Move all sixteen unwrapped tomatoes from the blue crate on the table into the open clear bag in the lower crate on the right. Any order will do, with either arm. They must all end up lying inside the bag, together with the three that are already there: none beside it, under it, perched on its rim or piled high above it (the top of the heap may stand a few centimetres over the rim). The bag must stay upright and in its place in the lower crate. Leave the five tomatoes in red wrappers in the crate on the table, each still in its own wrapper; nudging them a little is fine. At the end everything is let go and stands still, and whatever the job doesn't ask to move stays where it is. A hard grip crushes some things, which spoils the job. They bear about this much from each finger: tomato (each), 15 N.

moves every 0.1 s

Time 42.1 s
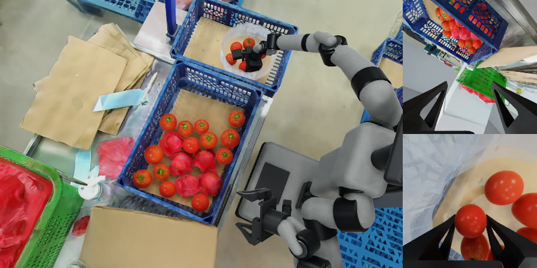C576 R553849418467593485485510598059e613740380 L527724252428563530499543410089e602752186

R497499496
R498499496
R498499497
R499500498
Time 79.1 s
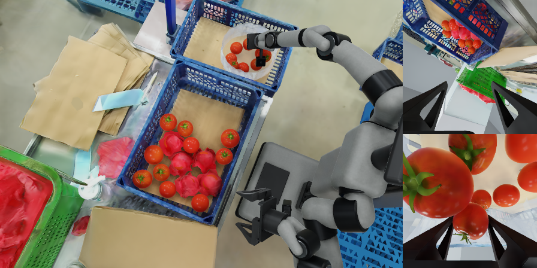C576 R566833444499587550400502495064e606726376 L527724252428563530499543410089e602752186

hold
hold
hold
hold
hold
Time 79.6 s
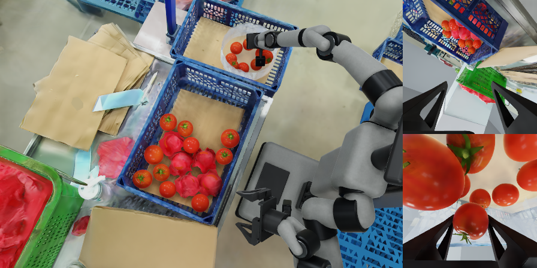C576 R565833445499587550400502495064e606725376 L527724252428563530499543410089e602752186

R500499499500500500514
R500498499500500500512
R501491497500500500508
R501484495
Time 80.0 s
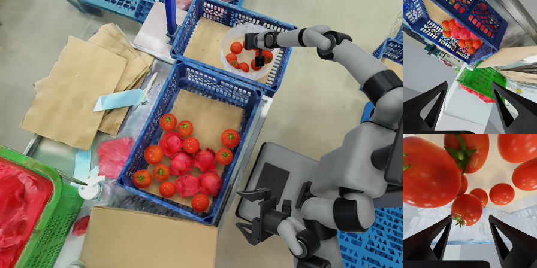C576 R564831443497587550400501494075e607722376 L527724252428563530499543410089e602752186

R502465492498499500500
R505450491498499499500
R504435489497498500500
R502430486495497501500e539445500
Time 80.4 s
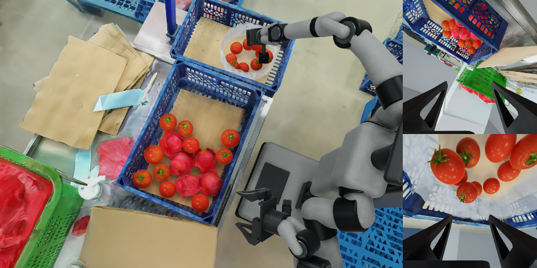C576 R564813437496589546401500489075e615706376 L527724252428563530499543410089e602752186

R502429483494496501500e543450497
R504429484494496501500
R501431481493496502500
R499433476492495502500
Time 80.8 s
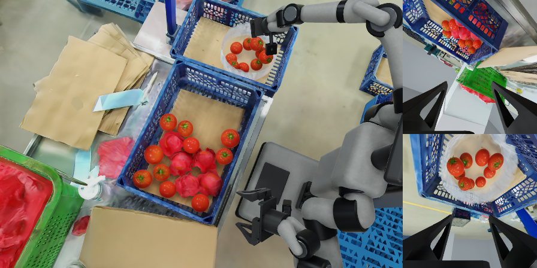C576 R563785429490593536402497482075e629689373 L527724252428563530499543410089e602752186

R495437471491495502500
R491438468491495502500
R481445460491495502500e520485491
R477452455491495502500e513489493
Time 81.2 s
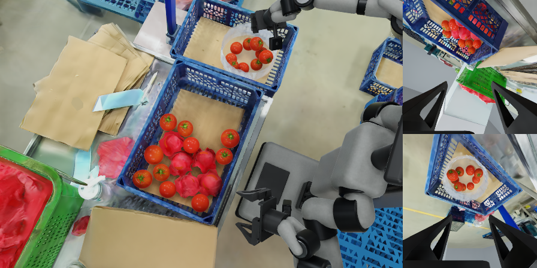C576 R556762415485596524403490476075e637681369 L527724252428563530499543410089e602752186

R472467448490495502500
R470478446491495502500
R463486441491494502500
R460491439492494502500
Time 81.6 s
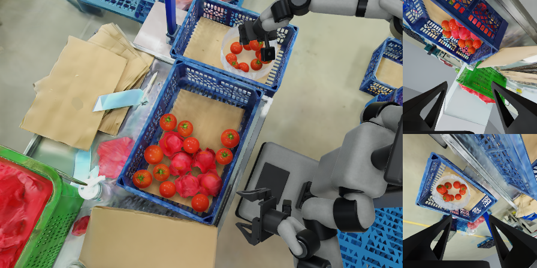C576 R543753394479597510406483472075e635678367 L527724252428563530499543410089e602752186

R461496441493496502500
R463500440493496502500
R463502438493497502500
R463504437493497502500
